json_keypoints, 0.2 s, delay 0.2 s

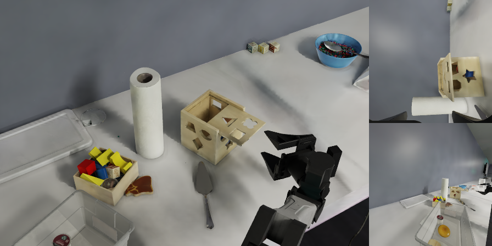R 343 -320 189, 98 -21 -2, -2 2 -100, 74. Camera -302 309 1067, 64 -38 -67, -51 -86 0
{"arm": {"points": [226.3, -294.6, 191.2, 344.2, -321.5, 235.7, 342.8, -319.2, 141.7]}}

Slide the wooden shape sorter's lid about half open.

{"arm": {"points": [226.7, -295.3, 189.4, 344.7, -322.4, 233.6, 343.0, -319.7, 139.6]}}
